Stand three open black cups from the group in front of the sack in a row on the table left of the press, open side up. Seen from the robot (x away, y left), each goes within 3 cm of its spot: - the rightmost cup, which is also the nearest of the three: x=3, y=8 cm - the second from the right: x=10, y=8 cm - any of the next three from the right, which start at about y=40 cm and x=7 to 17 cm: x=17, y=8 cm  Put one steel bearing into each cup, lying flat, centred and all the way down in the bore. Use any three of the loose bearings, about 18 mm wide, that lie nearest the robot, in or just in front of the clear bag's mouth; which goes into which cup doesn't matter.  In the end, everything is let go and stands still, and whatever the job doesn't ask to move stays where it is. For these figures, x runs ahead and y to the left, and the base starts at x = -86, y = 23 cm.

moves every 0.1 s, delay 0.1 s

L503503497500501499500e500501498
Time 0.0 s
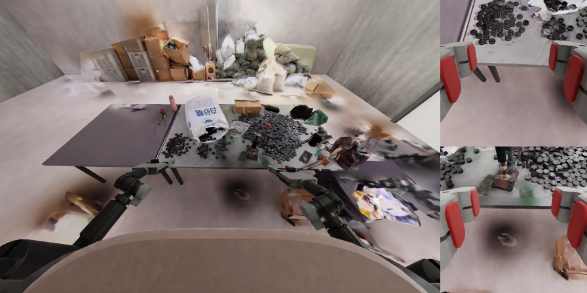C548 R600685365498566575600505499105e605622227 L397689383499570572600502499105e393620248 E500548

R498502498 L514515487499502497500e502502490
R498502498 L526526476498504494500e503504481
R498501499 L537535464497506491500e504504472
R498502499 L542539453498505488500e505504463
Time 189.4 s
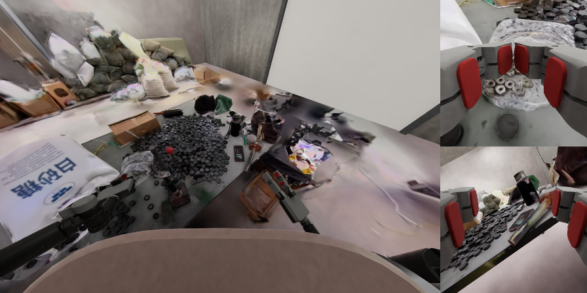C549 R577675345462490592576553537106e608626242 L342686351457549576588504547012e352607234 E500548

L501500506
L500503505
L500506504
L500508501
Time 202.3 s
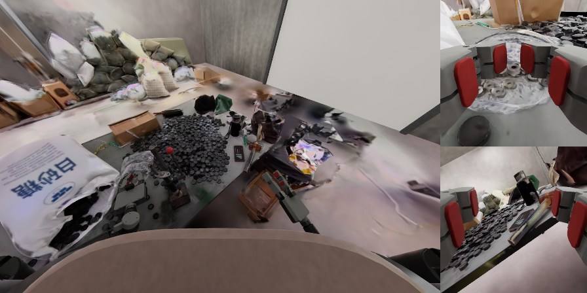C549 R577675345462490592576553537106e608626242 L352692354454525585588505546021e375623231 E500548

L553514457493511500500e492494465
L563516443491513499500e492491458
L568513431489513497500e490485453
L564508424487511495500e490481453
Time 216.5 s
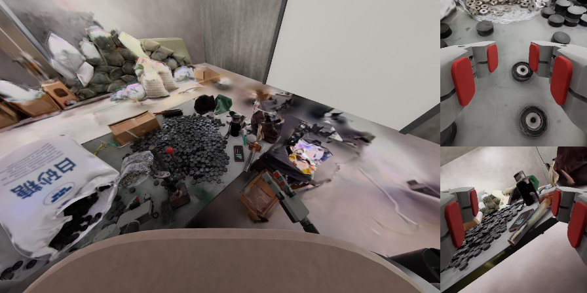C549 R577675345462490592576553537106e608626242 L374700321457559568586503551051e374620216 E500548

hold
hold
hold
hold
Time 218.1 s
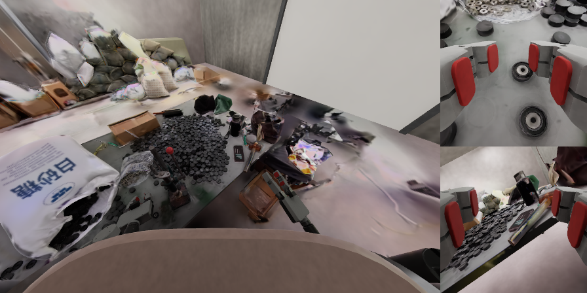C549 R577675345462490592576553537106e608626242 L374700321457559568586503551050e374620216 E500548

hold
hold
hold
L500500500500500500464
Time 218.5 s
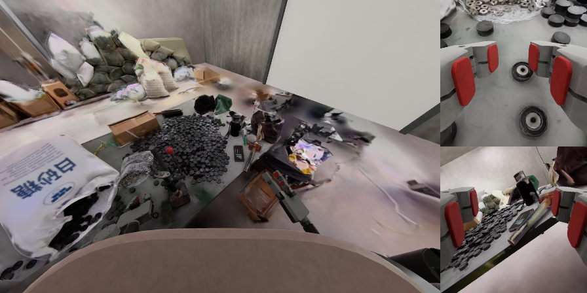C549 R577675345462490592576553537106e608626242 L374700321457559568586503551049e374620216 E500548

L500501500500500500465
L500501500500500500494
L500501500
hold
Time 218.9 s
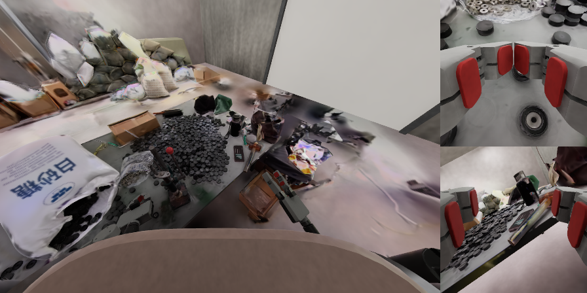C549 R577675345462490592576553537106e608626242 L374700321457559568586503551012e374620216 E500548

L500501501
L501502501
L501503500
L500502500
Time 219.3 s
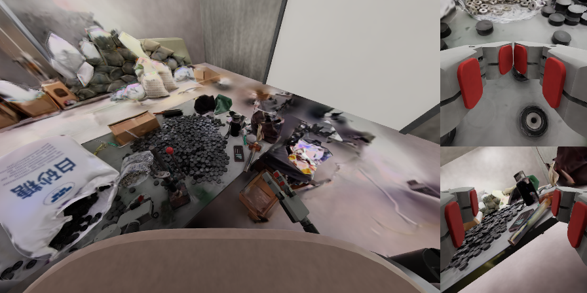C549 R577675345462490592576553537106e608626242 L374701321457559568586504551012e374621216 E500548

L500502501e496500506
L500503501e496501507
L501503501
L500502500
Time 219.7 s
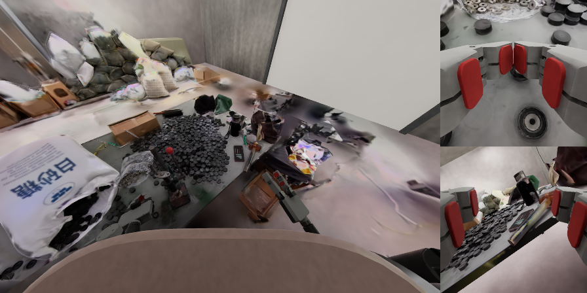C549 R577675345462490592576553537106e608626242 L374701321457559568586503551012e373621218 E500548

L500502500
L500503500
L500503500
L500502501
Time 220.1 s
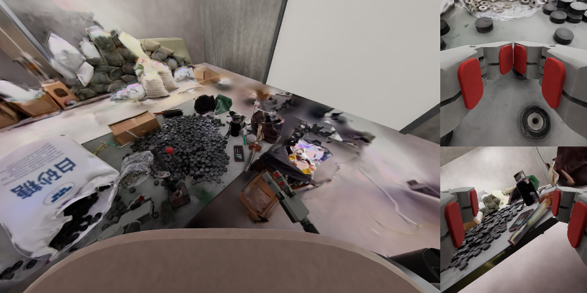C549 R577675345462490592576553537106e608626242 L374702321457559568586504551013e373621218 E500548

L500502500
L500502500
L500502500
hold
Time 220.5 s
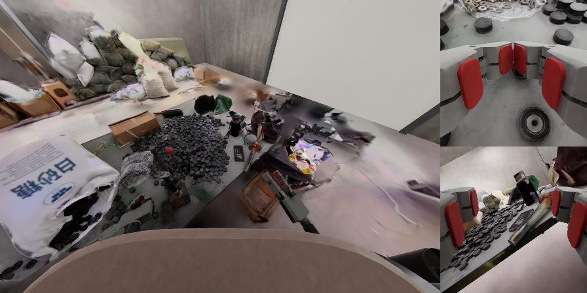C549 R577675345462490592576553537106e608626242 L374702322457558569586503552013e373621218 E500548

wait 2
L501496500
L501492500
L502490500500500500540
L504490500500500500540
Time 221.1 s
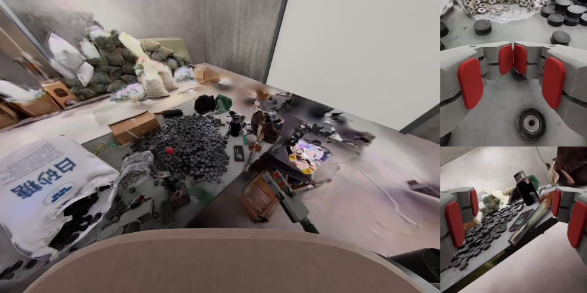C549 R577675345462490592576553537106e608626242 L374700322457559568586503551026e373621218 E500548

L506490500500500500540
L506490500500500500540
L507490499500500500536
L507490500500500500518
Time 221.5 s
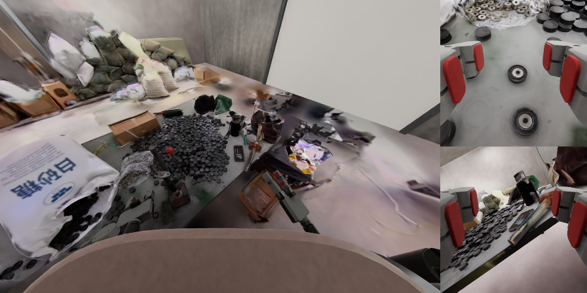C549 R577675345462490592576553537106e608626242 L376696322457558569586503551095e374621218 E500548

L504495500e497500506
Le495500506
hold
hold
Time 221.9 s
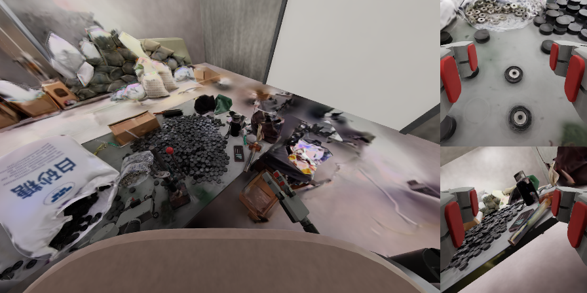C549 R577675345462490592576553537106e608626242 L378694321457559568586503552106e374621218 E500548

hold
L499502500500500500460
L498502500500500500460
L498502500500500500486
L498502500500500500492
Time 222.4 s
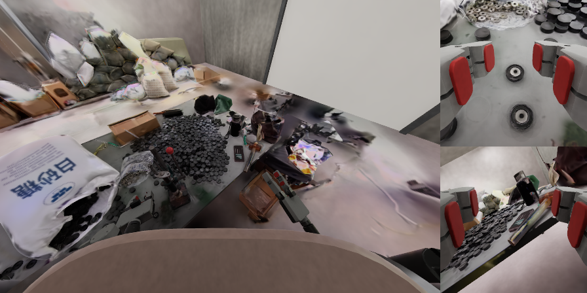C549 R577675345462490592576553537106e608626242 L378694321457559568586503552060e374621218 E500548

L498504500500500500516
L498504500e493499507
L498503500e493499508
L499503501
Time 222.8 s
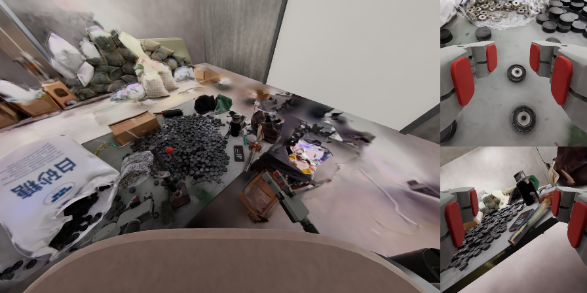C549 R577675345462490592576553537106e608626242 L377696321457559568586503552052e372621220 E500548

L498503501
L499503501
L499503500
L499503500
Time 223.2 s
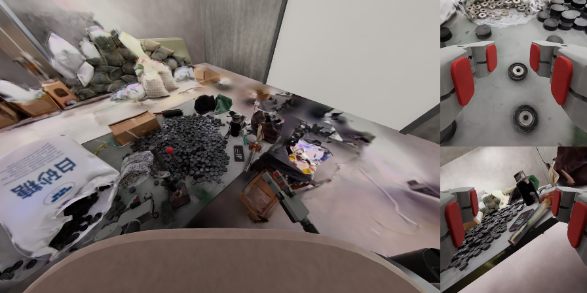C549 R577675345462490592576553537106e608626242 L376697321457559568586503552053e372621221 E500548

L499503500
L499502500
L499501501e496499506
L499502501e496499506
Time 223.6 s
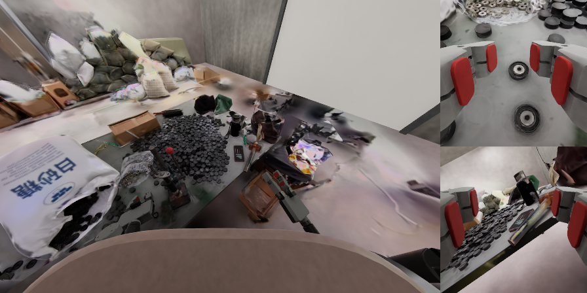C549 R577675345462490592576553537106e608626242 L376698321457559568586503552053e372621221 E500548

L499502501
L499503500
L499503501
L499502501
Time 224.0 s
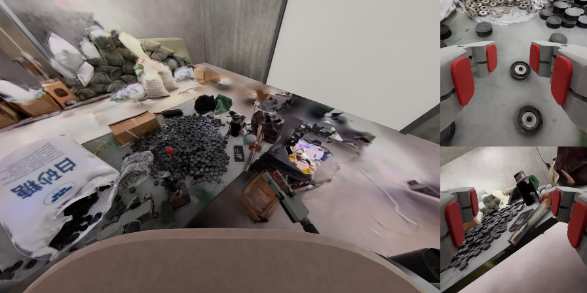C549 R577675345462490592576553537106e608626242 L375699321457559568586503552052e371621222 E500548

L499502500
L500502500
hold
hold
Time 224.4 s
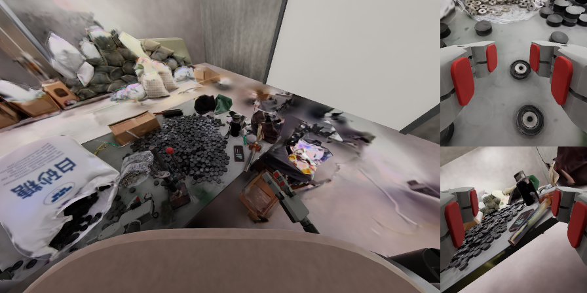C549 R577675345462490592576553537106e608626242 L375700321457559568586504551052e371621222 E500548

hold
hold
hold
hold
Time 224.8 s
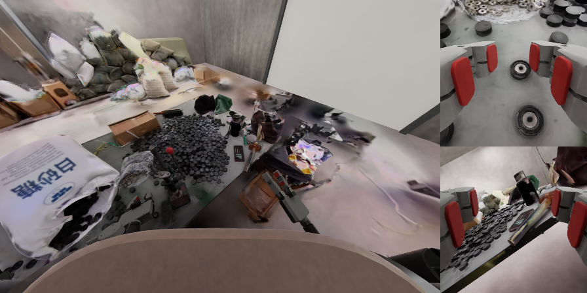C549 R577675345462490592576553537106e608626242 L375700321457559568586503552052e371621222 E500548

hold
hold
hold
L499501500500500500465
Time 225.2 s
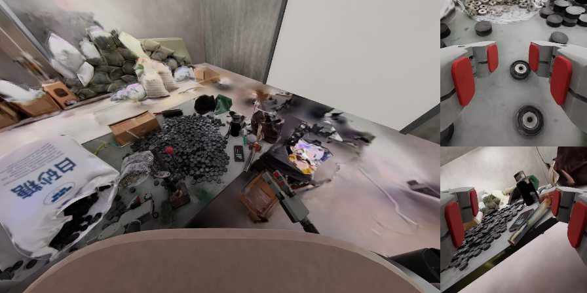C549 R577675345462490592576553537106e608626242 L375700321457559568586503552050e371621222 E500548

L499501501500500500463
L499501501500500500494
hold
hold
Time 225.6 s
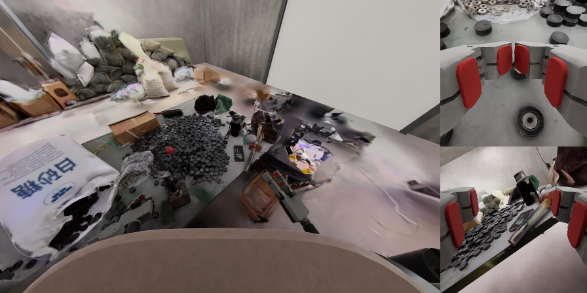C549 R577675345462490592576553537106e608626242 L375700321457559568586503552012e371621223 E500548

L500501501
hold
L499501500
L499502501
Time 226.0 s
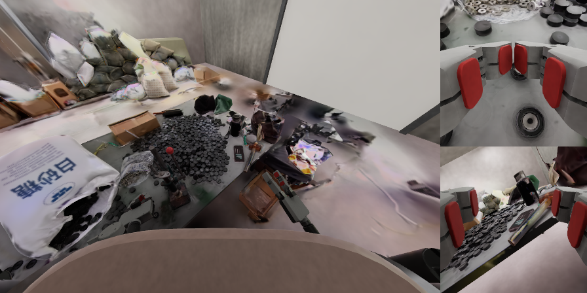C549 R577675345462490592576553537106e608626242 L375700322457559568586503552013e371621223 E500548

L499503501
L499503501
L500503500
L500502500e497500505
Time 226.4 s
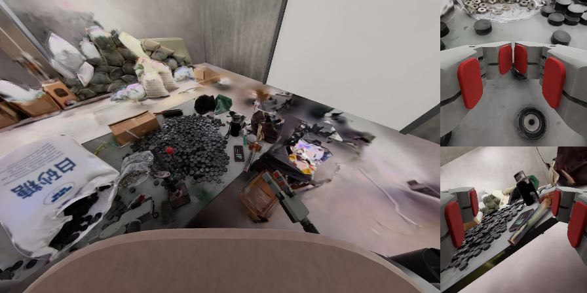C549 R577675345462490592576553537106e608626242 L374701322457559568586503552014e371621223 E500548

L500503501e497500506
L500503502
L499502501
L499502500
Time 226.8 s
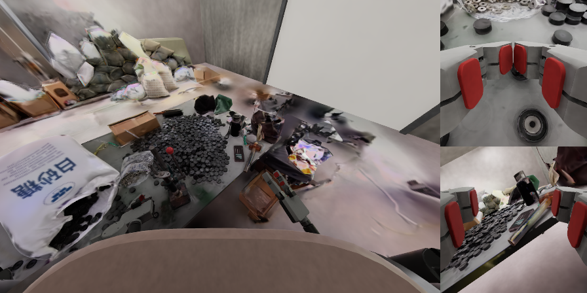C549 R577675345462490592576553537106e608626242 L374702322456559568585503552013e370621225 E500548

L500503500
L500503500
L500502500
L500502500
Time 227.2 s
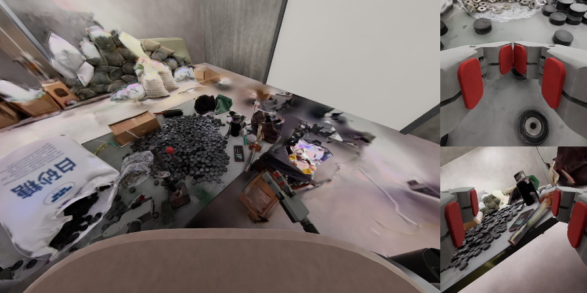C549 R577675345462490592576553537106e608626242 L374702322456558568585503552013e370621225 E500548

L500503500
L500503500
L500503500
L500502499
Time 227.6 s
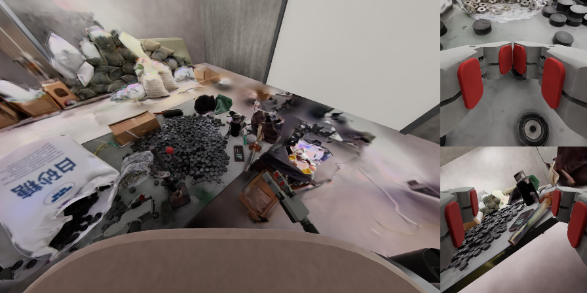C549 R577675345462490592576553537106e608626242 L373702323456558569585503552013e370621225 E500548

L500502499
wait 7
L501501500
L503502501
L503502501
L502501500
